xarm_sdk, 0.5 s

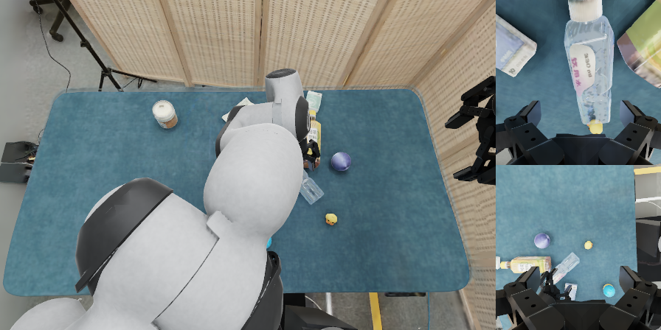R 403 -322 452, 0 1 -100, -100 3 0, 85. L 472 -132 79, -41 -29 -86, 56 -83 1, 85. Camera 188 1 843, 37 3 -93, 10 -100 1
right.set_servo_cartesian([403.0, -321.8, 452.4, 179.9, 0.3, -91.6])
right.set_gripper_position(848)
left.set_servo_cartesian([471.9, -132.0, 79.5, 179.0, 30.1, 33.9])
left.set_gripper_position(846)

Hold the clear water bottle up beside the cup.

right.set_servo_cartesian([403.0, -322.0, 452.4, 179.9, 0.3, -91.6])
left.set_servo_cartesian([473.2, -147.7, 78.6, 180.2, 32.3, 41.3])
left.set_gripper_position(845)
